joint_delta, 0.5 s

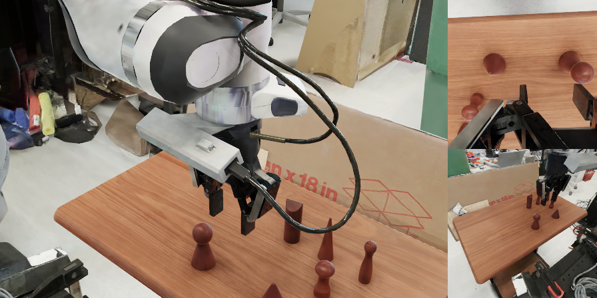R joints -3 13 1 -138 -1 153 -2, 504 -16 115, 2 1 -100, -2 100 1, 54. Camera 74 -412 580, 62 59 -52, 69 -72 0

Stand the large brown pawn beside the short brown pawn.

R541515504509488490566499
